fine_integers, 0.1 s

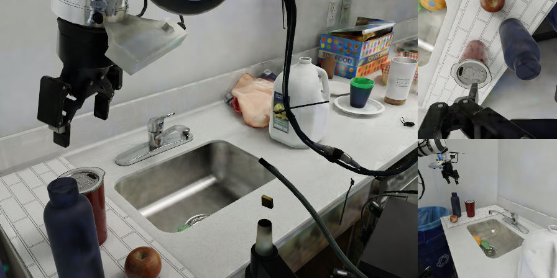R 545 419 302, 24 7 -97, -25 97 0, 88. Camera 116 714 550, 50 -72 -47, -82 -57 0
54469,41916,30166,-3689,28685,509,8800

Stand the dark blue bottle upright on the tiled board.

54134,41475,29833,-3748,28629,461,8799
